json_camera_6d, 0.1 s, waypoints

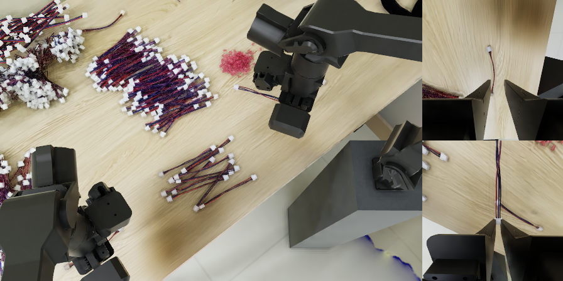R 159 -70 804, 2 36 93, 37 -87 33, 5. L -195 171 703, 0 34 94, 58 77 -28, 19. Camera 796, 0 -34 -94
{"right": {"position": [0.159, -0.070, 0.804], "rotation": [-0.931, -0.336, 0.145, 0.366, -0.872, 0.327], "gripper": 0.005}, "left": {"position": [-0.195, 0.171, 0.703], "rotation": [0.818, -0.541, 0.197, 0.575, 0.768, -0.280], "gripper": 0.019}}

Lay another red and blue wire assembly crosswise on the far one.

{"right": {"position": [0.220, -0.057, 0.823], "rotation": [-0.640, -0.713, 0.286, 0.769, -0.599, 0.225], "gripper": 0.000}, "left": {"position": [-0.196, 0.171, 0.703], "rotation": [0.818, -0.539, 0.199, 0.575, 0.766, -0.288], "gripper": 0.019}}
